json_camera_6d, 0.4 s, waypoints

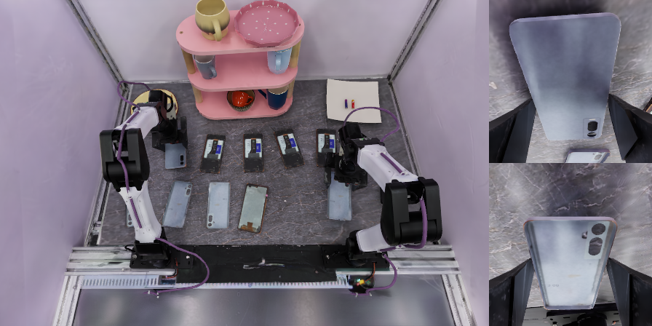R 323 74 1004, 7 32 95, 99 10 -11, 80. L -265 -64 1133, 10 25 96, 99 -12 -7, 80. Camera 989, -4 -46 -89
{"right": {"position": [0.323, 0.074, 1.004], "rotation": [0.127, -0.943, 0.308, 0.989, 0.098, -0.108], "gripper": 0.080}, "left": {"position": [-0.265, -0.064, 1.133], "rotation": [-0.098, -0.961, 0.258, 0.991, -0.119, -0.067], "gripper": 0.080}}

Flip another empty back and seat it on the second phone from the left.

{"right": {"position": [0.322, 0.069, 0.976], "rotation": [0.120, -0.941, 0.317, 0.990, 0.091, -0.106], "gripper": 0.067}, "left": {"position": [-0.265, -0.064, 1.137], "rotation": [-0.102, -0.957, 0.271, 0.993, -0.116, -0.037], "gripper": 0.067}}
